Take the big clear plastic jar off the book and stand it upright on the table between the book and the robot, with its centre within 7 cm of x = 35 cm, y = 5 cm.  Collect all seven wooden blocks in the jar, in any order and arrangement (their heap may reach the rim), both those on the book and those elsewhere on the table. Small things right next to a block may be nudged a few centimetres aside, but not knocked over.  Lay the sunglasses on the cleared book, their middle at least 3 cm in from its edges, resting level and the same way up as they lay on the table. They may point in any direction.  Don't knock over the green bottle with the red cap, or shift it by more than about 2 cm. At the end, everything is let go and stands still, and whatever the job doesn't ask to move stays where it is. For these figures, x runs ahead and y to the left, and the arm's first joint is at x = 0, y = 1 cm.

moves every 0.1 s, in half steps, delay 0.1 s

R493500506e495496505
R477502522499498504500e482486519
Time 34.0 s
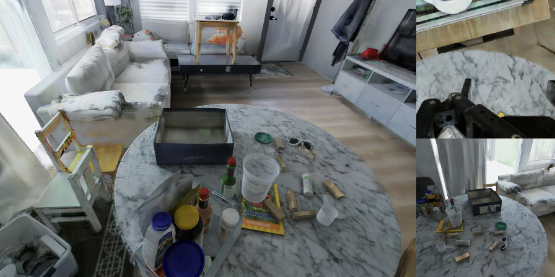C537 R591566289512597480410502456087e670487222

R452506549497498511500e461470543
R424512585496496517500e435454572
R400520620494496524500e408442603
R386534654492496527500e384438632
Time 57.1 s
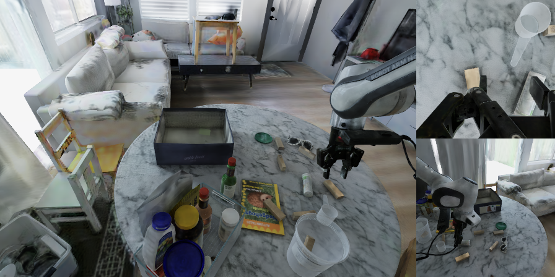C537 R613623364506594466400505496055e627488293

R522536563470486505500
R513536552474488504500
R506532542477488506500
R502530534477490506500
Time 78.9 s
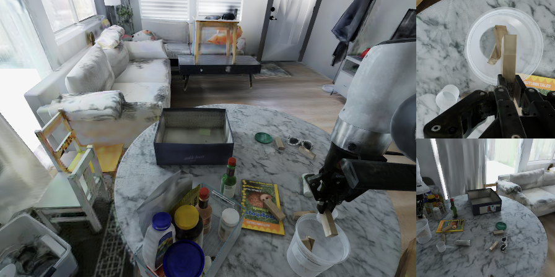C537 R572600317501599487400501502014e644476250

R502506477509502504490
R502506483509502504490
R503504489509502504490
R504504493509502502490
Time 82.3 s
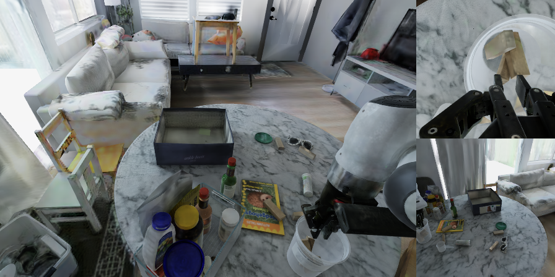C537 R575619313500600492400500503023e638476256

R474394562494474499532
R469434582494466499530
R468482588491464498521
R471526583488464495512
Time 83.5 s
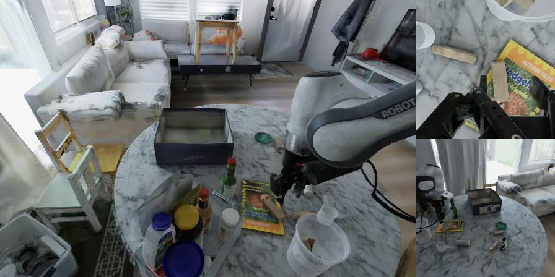C537 R564621339506599486408500461055e623482279

R483542533498482499500
R485540531498484499500
R488534528498486499500
R490530525498488500500
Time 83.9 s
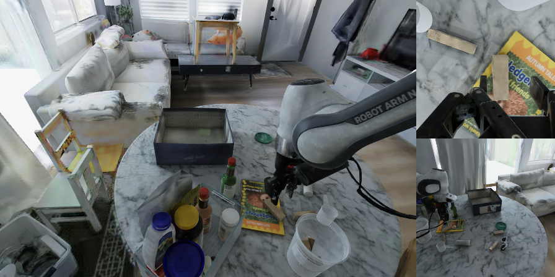C537 R562627343508599485411500454055e619486285

R491526523500490500500
R493524520500490500500
R494524518500490500500
R494522518500490500500
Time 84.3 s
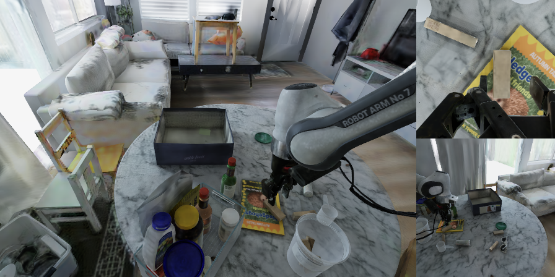C537 R561630344508599485413500450055e617488288

R494518516500492500500
R496512516
R497508513
R499506511
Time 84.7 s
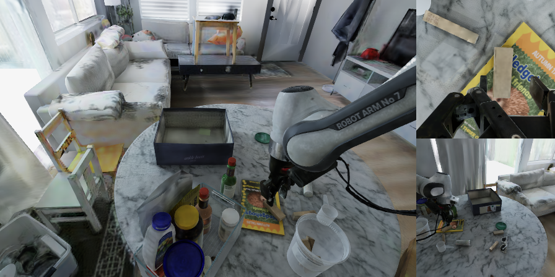C537 R560632345509598485415499448055e616489289

R498504509
R498504509
R499504506
R499504504
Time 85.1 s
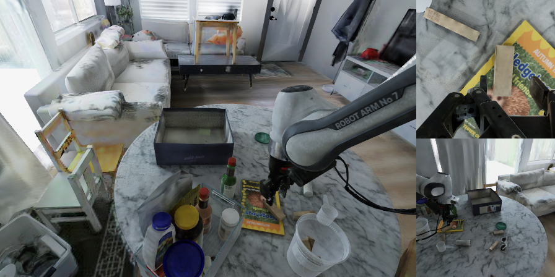C537 R560632346509598485415499447055e616489290

hold
hold
hold
hold
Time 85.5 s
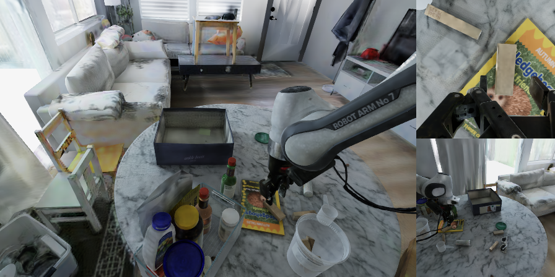C537 R560633347509598485415499447055e616490290

hold
hold
hold
hold
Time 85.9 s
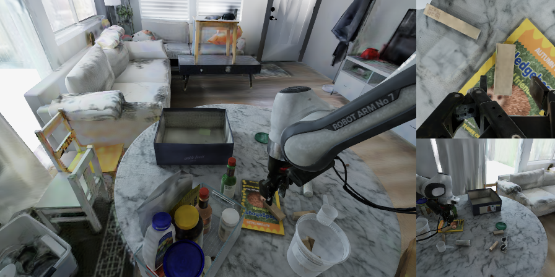C537 R560633347509598485416500446055e615490290

R503514497
R503528495500502500500
R504536493
R506540490
R506536490500504498500
R506530490
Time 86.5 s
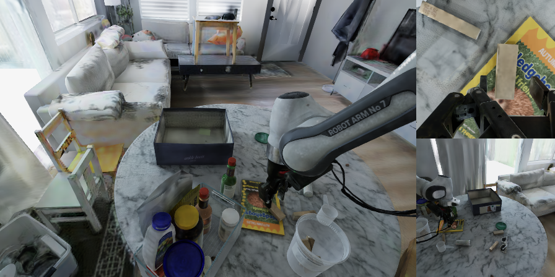C537 R560637347509598485416499446055e614492292

R506524490
R504522491
R504522491
R504518493
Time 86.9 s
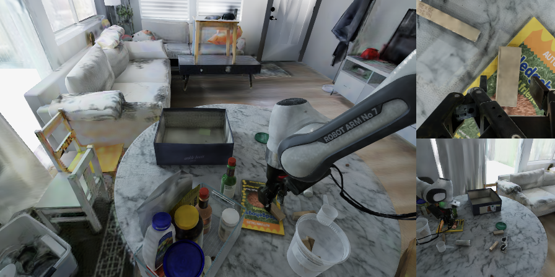C537 R560641346509598485416499447055e613493294

R506512492
R504508493
R504504493
R504502493
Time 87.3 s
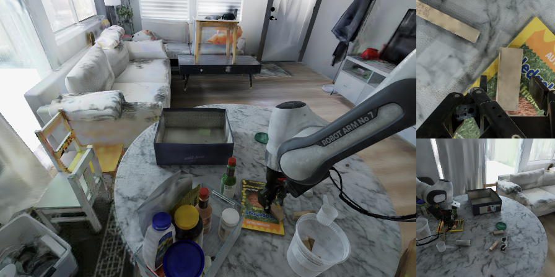C537 R560642346509598485415499447055e612494294

R505502495
R505502495
R503500495
R503498497
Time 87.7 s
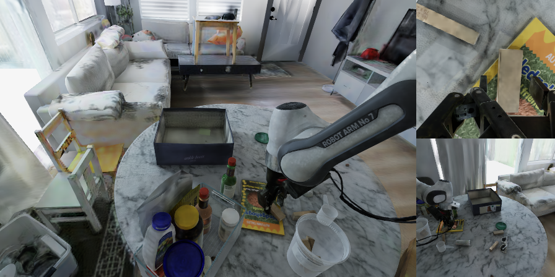C537 R561643345509598485415500448055e612494294

hold
hold
R500496500
R500496500
R500496500
R500496500
R500496500
R500496500
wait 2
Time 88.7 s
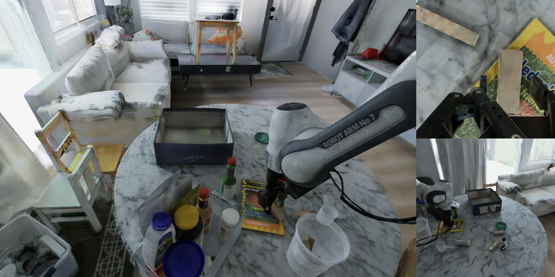C537 R561642345509598485415500448055e612494294

R501498498500500500460
R501498498500500500460
R501500498500500500460
R501500498500500500460
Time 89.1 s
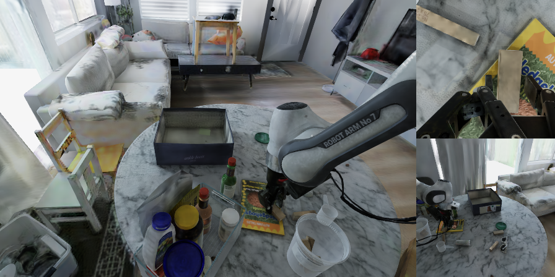C537 R561642345509598485415500448039e612494294

R500502498500500500466
R500504500500500500475
R500466500500498500475
R500428500500496500475
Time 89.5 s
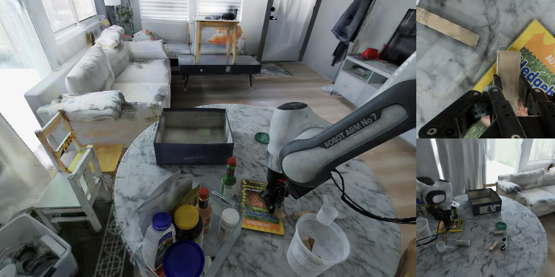C537 R561642345509598485415500448025e613493293

R500390498500482500490
R505362495498468499490
R507362486498456499490
R511370479496450499490
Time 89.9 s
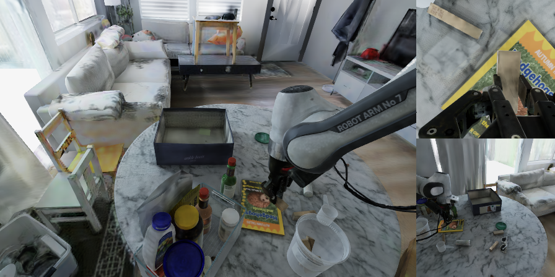C537 R560629346510599488419501441025e617488288

R515392469496446499490
R519408460496446499490
R524426447495444497490
R525436436495444497490
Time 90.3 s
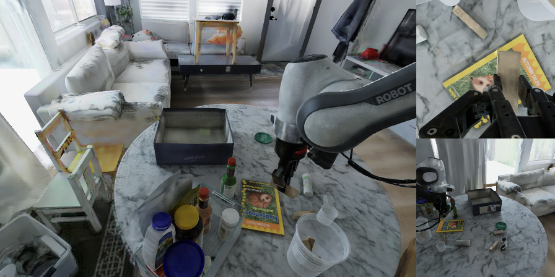C537 R561612343512599491436501423025e624482278

R530450421495442497490
R531460410498442499490
R536474403498446499490
R537482398498448499490
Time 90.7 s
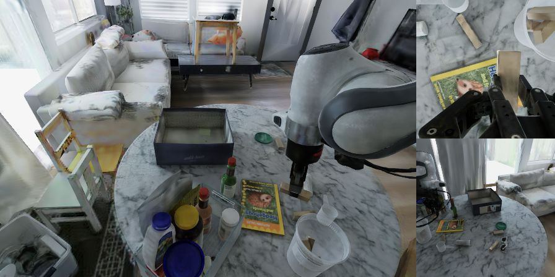C537 R564606333515599494458501409025e629478268

R529488427498462499490
R525492436498466500490
R520494446499468502490
R516496449499468502490
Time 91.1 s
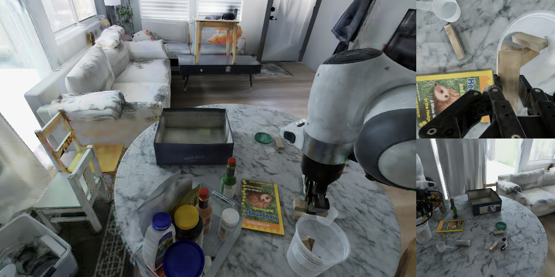C537 R569605320518598496478500402025e636476259

R509496461500476502490
R504500466501478504490
R502502473501478504490
R500504475499478504490
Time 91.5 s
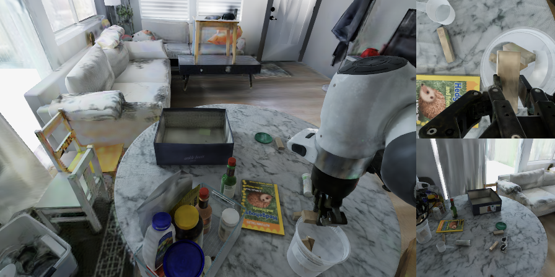C537 R571605314519598498487500401025e639476254

R499504480499480504490
R498502482499482504490
R498502482499484504490
R496500483499484504490
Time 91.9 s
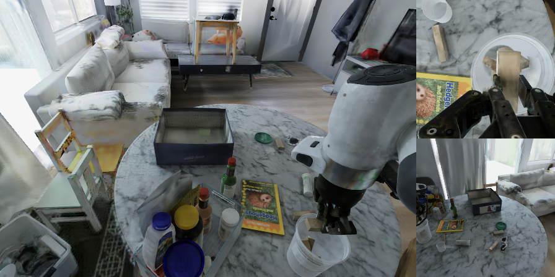C537 R572606311519598499494500400025e641476252

R496500483499484504490
R493498487499488504490
R492498494499490502490
R489496499499494502490
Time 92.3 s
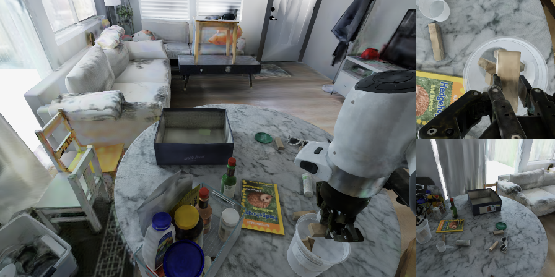C537 R573607308519598500499500400025e642476251

R488496501499494502490
R488496501499494504490
R488496501499494504490
R490496500
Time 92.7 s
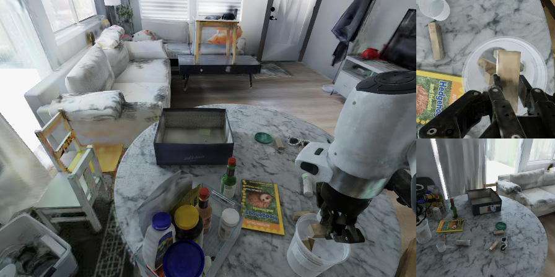C537 R573607308518598500501500400025e642476251

R492496500
R493498498
R495498497
hold
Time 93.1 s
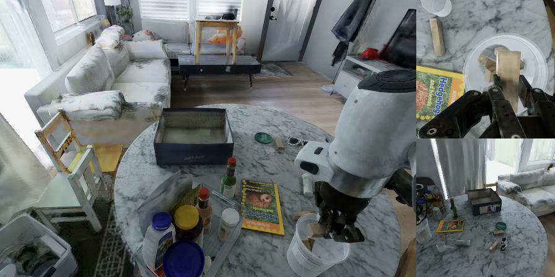C537 R572606308517598501503500400025e642476250

hold
hold
hold
hold
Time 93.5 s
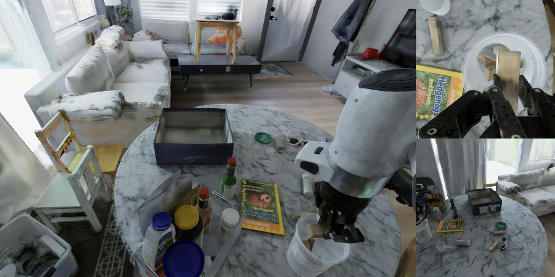C537 R571606308517599500503500400025e642476251

R502522501
R503544503
R507572502
R511594503
R511586503
R507570504
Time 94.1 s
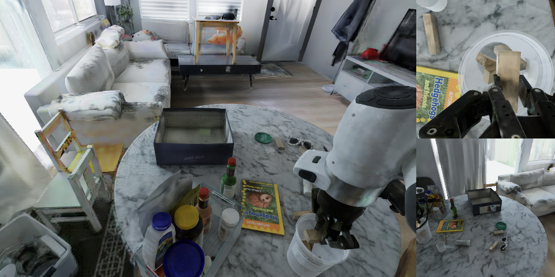C537 R572613308515599500503500400025e640476253

R503544505501502496514
R501528506503502495509
R501516506503502495509
R502510508503502495500
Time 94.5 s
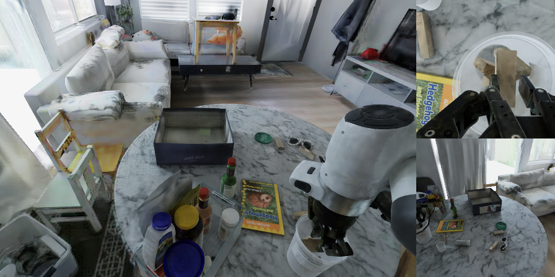C537 R572619308516599499503499400032e635476257

R502472508
R502436508
R511400526501502498512
R523372542502500500512
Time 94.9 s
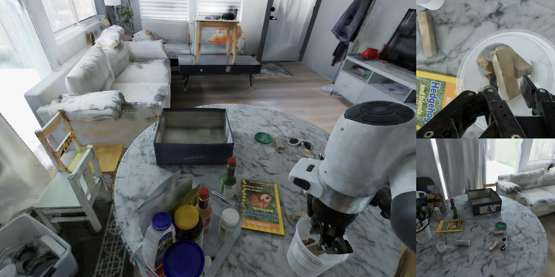C537 R571615309516599500503500400036e638476255

R536396561500498502510
R546430571497496505500
R552474576495496505500
R551502580495494503500
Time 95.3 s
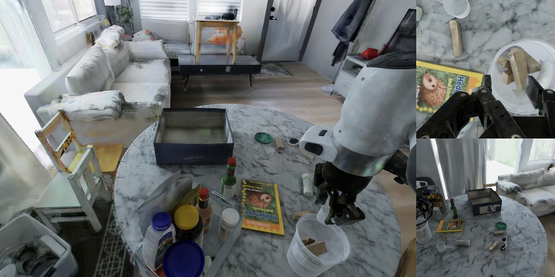C537 R575602318513599503503502400045e644476250

R545516584495494503500
R535538582496492507500
R530556581498492507500
R528570580498490507500
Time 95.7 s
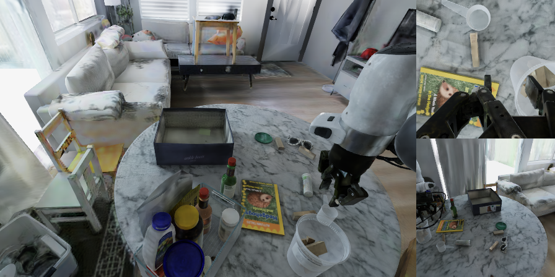C537 R582603330509600501505501400045e644476253

R522586563498490507500
R516598550498490507500
R509600537496492507500
R506582523495494505500
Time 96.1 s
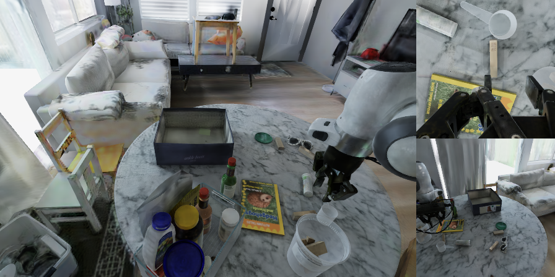C537 R585615339504600502510501400045e638477263

R503572514497496503500
R502562508497496503500
R499554506
R501550504499496502500
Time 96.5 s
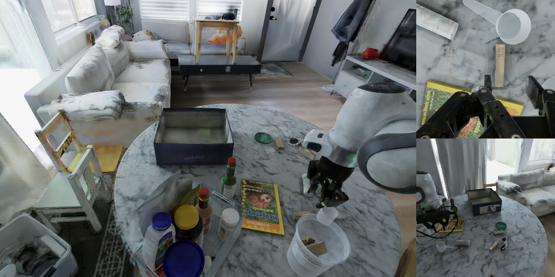C537 R585623341503600501511501401045e633478270

R503544503
R505538503499498502500
R505534503
R505532503
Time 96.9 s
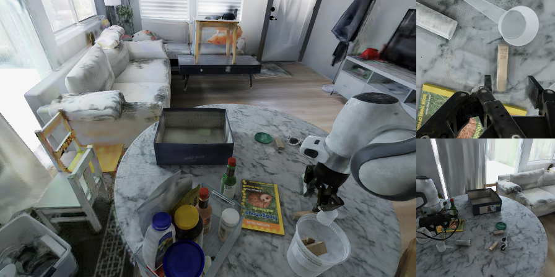C537 R585628341502600501512501401045e630479274

R507532502499498502500
R504530501
R506524501
R506518501
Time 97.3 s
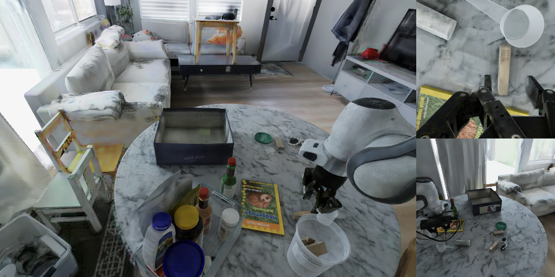C537 R585631341500600501512501401045e629480277

R506514501
R504512501
R504510501
R504510501
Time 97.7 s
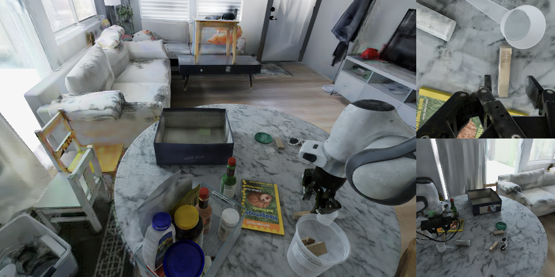C537 R585632341500600500512500401045e628481277

R504510501
R504508501
R502504500
hold
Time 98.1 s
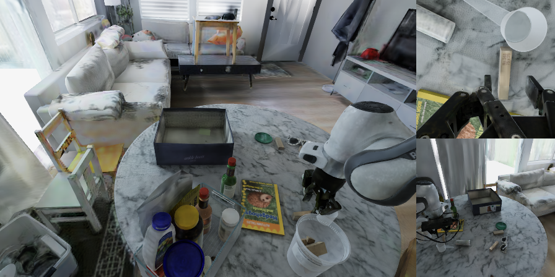C537 R586633341500600500513500401045e627481278

hold
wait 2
R500528500
R500558500
R500576498
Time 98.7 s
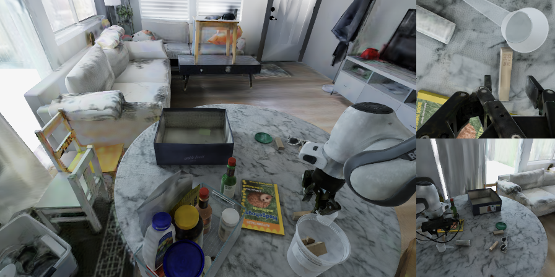C537 R586634342500600500513500401045e627482279

R501568496498500500460
R499548496498500499460
R494524499498500500460
R491510504500500500466
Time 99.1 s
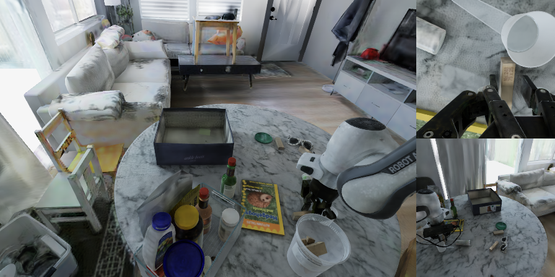C537 R587643341500600500513500401029e622485285

R491504504500500500475
R492504502500498500484
R492466500500500500485
R491428498500502500485
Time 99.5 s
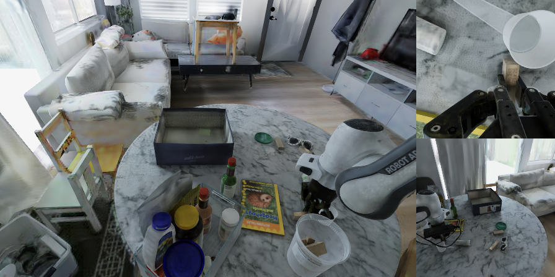C537 R587644341500600500513500401015e622485285

R488384486500510500490
R488348470498520499490
R486330450498530499490
R496368451500526498490
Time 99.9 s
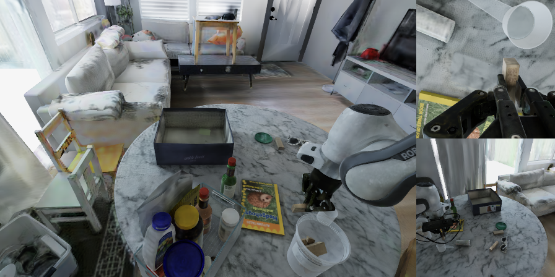C537 R584632342499600500507500400015e627481278

R500374440500530498490
R498384418499536496490
R490380400499544494490
R483400389501542494490
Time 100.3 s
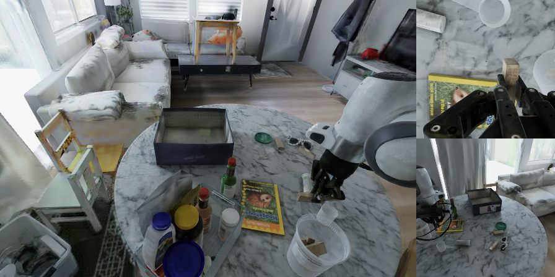C537 R580614336498600500492499400015e638476262

R485424390501536496490
R497456414501526496490
R503482427499524496490
R505496437499522496490
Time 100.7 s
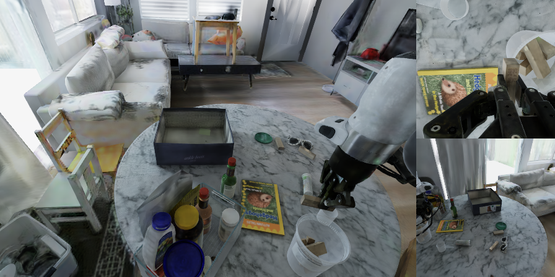C537 R575604323498600501477500403015e646476250

R502502442497520495490
R501502446499518496490
R501500454499516496490
R503498460499514496490
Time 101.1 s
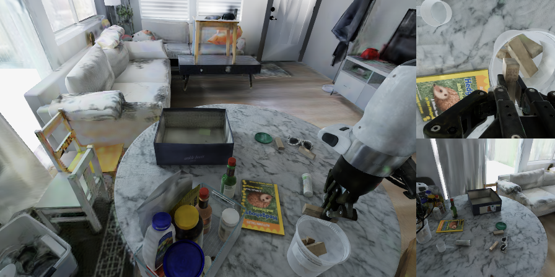C537 R574605317499600500470500405015e648476247

R502496467500512498490
R503496468500512498490
R503496468501512498490
R503498468501512498490
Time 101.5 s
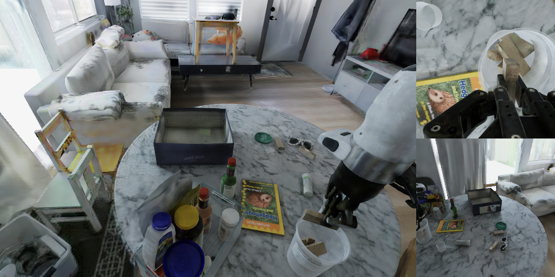C537 R573606313499600499466499406015e648476246

R504496474501508498490
R505496480501506498490
R507494486501506498490
R507494488501506498490
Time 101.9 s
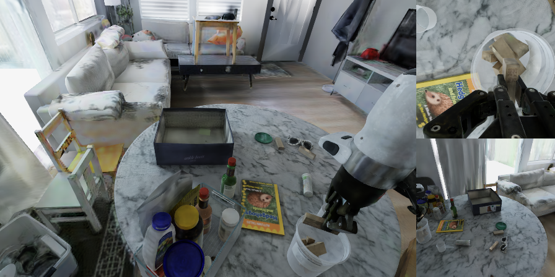C537 R573606311499600499464499407015e648476245

R507494488
R507494488
R508494490
R508494492
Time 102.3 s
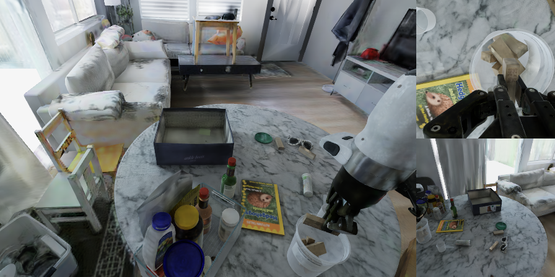C537 R573606311499600500462499407015e649476245

R507496494
R505498497
R504498499
hold
